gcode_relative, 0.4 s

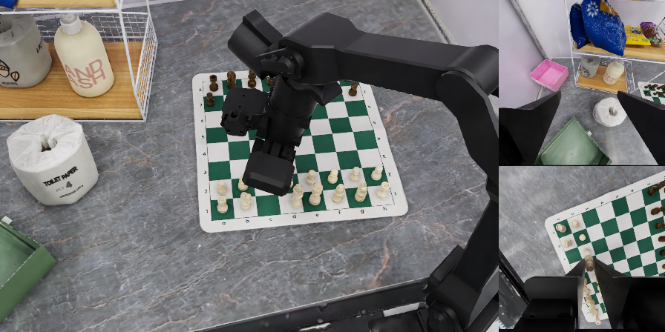R 279 -119 88, 8 17 -98, 89 -45 -1, 11. L 354 306 293, 77 0 -64, 0 -100 0, 86. Camera -125 3 712, 53 -12 -84, -21 -98 1

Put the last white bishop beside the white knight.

T1 G91 G1 X-13.8 Y1.5 Z-17.2 A0.0 B0.0 C0.0 S0.0
